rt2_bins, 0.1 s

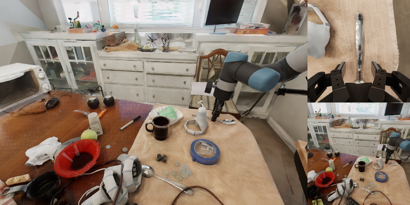R 472 -185 34, 8 2 -100, 14 -99 -1, 51. Camera 437 448 451, 45 -73 -52, -85 -52 -1

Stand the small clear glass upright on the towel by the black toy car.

0 128 128 132 128 127 128 24
